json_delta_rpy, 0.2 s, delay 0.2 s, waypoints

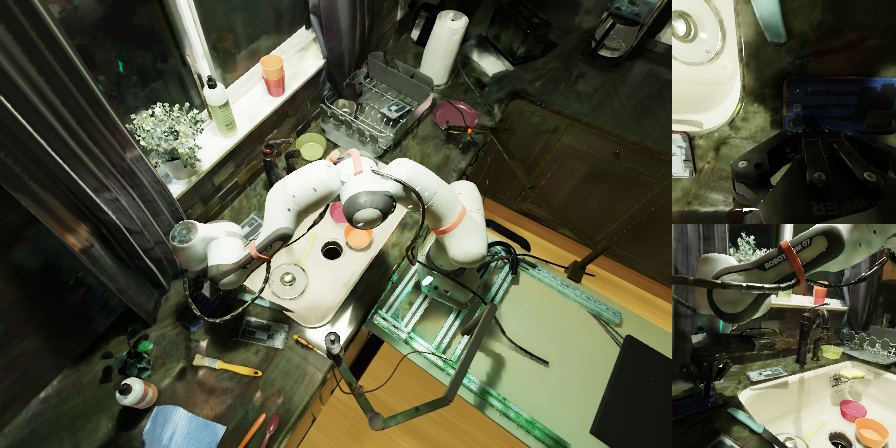R 538 -543 25, 7 -6 -100, 99 9 7, 3. Camera 652 64 1182, -41 -32 -85, -62 79 0

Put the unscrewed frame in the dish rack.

{"arm": {"position": {"x": 3.3, "y": -3.5, "z": -3.8}, "rotation": {"roll": 0.0, "pitch": 0.9, "yaw": 0.2}, "grip": 0.14}}
